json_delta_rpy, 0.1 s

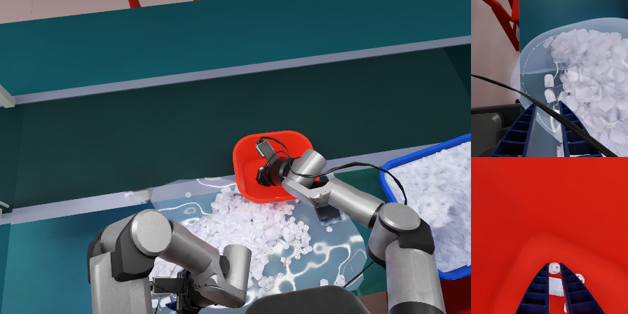R 558 -121 12, 48 23 -85, 43 -90 -1, 16. L 205 212 94, 1 64 -77, 99 -9 -7, 30. Camera 120 49 1102, 42 -7 -91, -17 -99 0

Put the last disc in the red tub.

{"right": {"grip": 0.09}, "left": {"grip": 0.29}}
